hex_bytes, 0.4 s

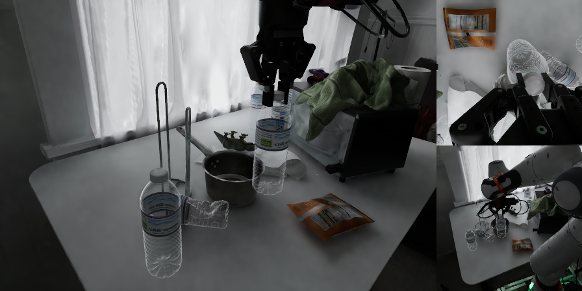R 104 128 462, 4 100 -1, -88 3 -48, 28. Camera 412, 2 43 90, 100 -4 0

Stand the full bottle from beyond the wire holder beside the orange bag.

ADE872A587FA80280BFFF
